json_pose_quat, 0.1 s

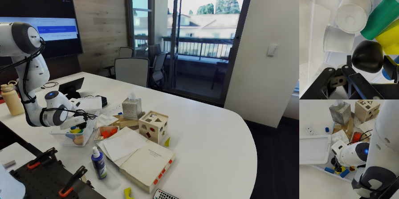R 513 321 51, 44 17 -88, -71 66 -23, 55. Camera 8 -525 666, 77 45 -45, 50 -87 -1
{"arm": {"position": [0.513, 0.321, 0.051], "rotation": [0.244, -0.411, 0.878, -0.016], "gripper": 0.055}}

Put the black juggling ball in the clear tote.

{"arm": {"position": [0.508, 0.319, 0.060], "rotation": [0.243, -0.411, 0.879, -0.015], "gripper": 0.059}}
